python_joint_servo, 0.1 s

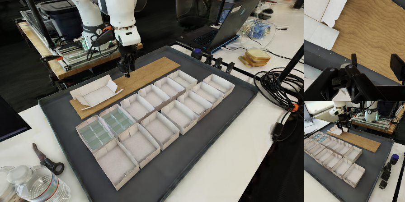R joints 9 7 -17 -149 8 155 -42, 427 -57 73, -4 2 -100, -48 88 4, 53. Camera 919 -362 469, -52 47 -72, 66 75 1
arm.servo_j([0.161, 0.115, -0.288, -2.600, 0.131, 2.702, -0.741])
arm.gripper.move(0.053)

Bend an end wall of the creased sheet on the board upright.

arm.servo_j([0.089, 0.048, -0.386, -2.672, 0.123, 2.735, -0.496])
arm.gripper.move(0.057)
